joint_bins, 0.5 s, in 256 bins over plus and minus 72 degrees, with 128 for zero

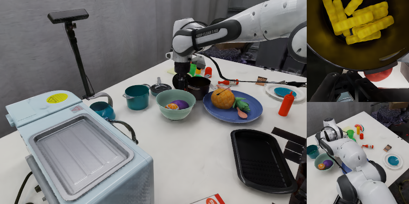R joints -15 71 10 -42 -7 107 -41, 764 -133 28, -8 6 -99, -53 84 10, 70. Camera 312 576 512, 57 -62 -54, -75 -66 -3

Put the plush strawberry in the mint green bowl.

128 128 128 128 128 128 128 198
